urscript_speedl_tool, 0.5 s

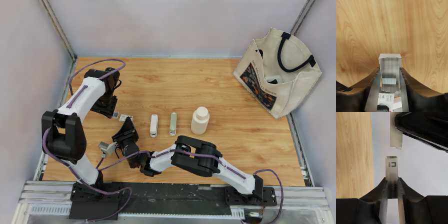R -178 856 454, -44 2 90, -2 -100 1, 15. L -257 840 487, -34 94 8, 16 -3 99, 27. Camera 970, -1 86 50, 100 1 0

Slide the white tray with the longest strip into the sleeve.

speedl(in_tool([0.000, 0.000, 0.000, 0.00, 0.00, 0.00]), a=5) # right
rq_move(223) # right
speedl(in_tool([0.000, -0.001, 0.000, 0.00, 0.00, 0.00]), a=5) # left
rq_move(185) # left
